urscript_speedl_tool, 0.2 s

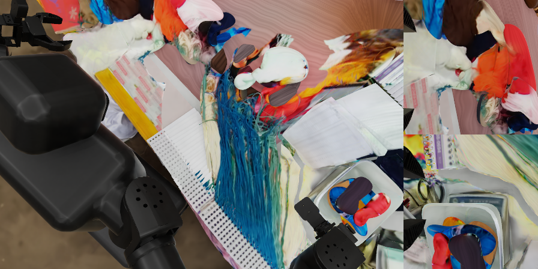R 397 880 -89, 39 92 -4, 74 -29 61, 56. L -474 885 611, 70 60 38, 46 2 -89, 94. Camera 1116, 0 97 25, 100 0 0

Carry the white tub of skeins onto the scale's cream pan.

halt
